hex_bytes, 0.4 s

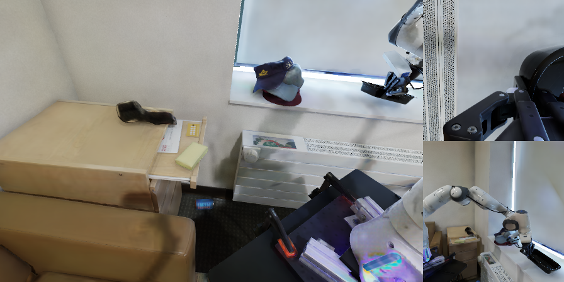R 801 375 843, 0 96 29, 6 -29 96, 9. Camera 485, 4 63 77, 100 -6 0

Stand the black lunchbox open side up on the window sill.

8037BC8F38047F67F3FF7
